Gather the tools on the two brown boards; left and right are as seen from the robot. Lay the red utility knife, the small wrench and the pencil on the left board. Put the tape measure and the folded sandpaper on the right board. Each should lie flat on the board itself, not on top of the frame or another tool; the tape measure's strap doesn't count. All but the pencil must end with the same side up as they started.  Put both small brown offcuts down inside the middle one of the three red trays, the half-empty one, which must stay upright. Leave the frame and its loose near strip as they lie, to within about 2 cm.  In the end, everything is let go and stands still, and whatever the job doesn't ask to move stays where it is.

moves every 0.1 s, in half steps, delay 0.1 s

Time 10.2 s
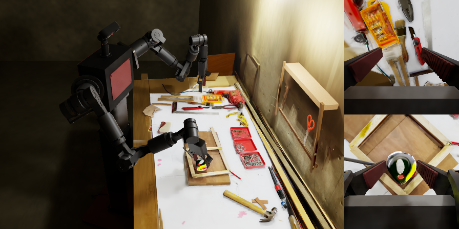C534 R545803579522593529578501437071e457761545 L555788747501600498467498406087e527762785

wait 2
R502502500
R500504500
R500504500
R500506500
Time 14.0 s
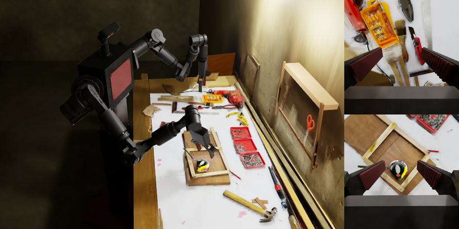C534 R550784577527593527572499431073e465752546 L555788747501600498467498406087e527762785

R505490497500502500489
R500498498500500500493
hold
hold
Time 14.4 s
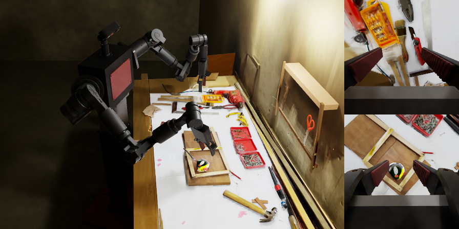C534 R551781577528592527571499430059e467750546 L555788747501600498467498406087e527762785

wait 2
R508502499500504498500e498502502
R528510488501514496500e498504502
R552522475503528494500e496506501
R574530460503540492500e493510503
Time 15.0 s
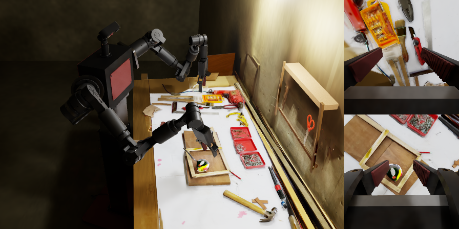C534 R556782574532591525565498424059e466750546 L555788747501600498467498406087e527762785

R591538444502546488500e492512503
R599542429502552486500e490514503
R599546417503556482500e489516505
R596544407501556478500e485520504
